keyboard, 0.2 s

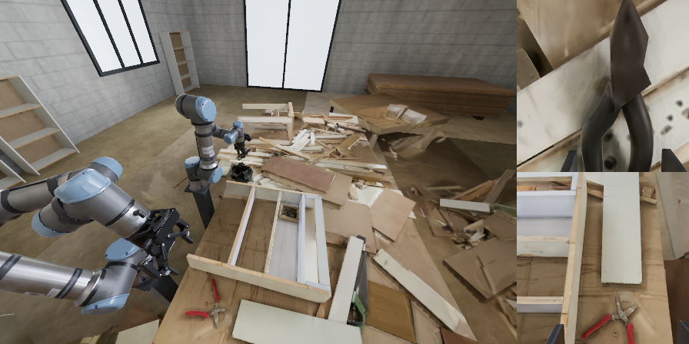R -211 515 232, 47 88 -8, -18 1 -98, 87. L -149 883 1288, 2 99 12, 75 7 -66, 68. Camera 929, 0 64 77, 100 0 0

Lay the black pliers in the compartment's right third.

L> r1
